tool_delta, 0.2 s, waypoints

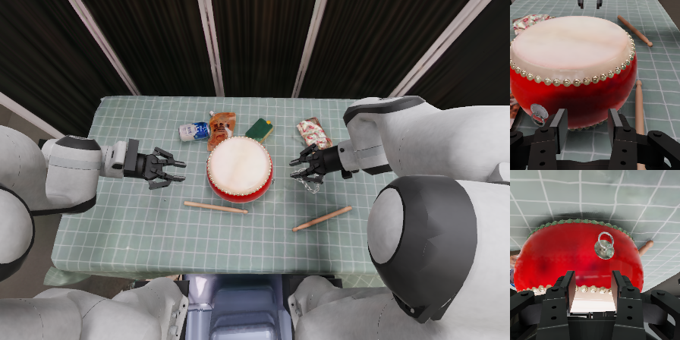R 141 714 283, -80 60 -2, 2 0 -100, 33. L -237 698 267, 87 49 4, 4 0 -100, 36. Camera 847, 1 93 37, 100 -1 0

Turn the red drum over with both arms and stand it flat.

R534478533498479499492 L459477534498527500489
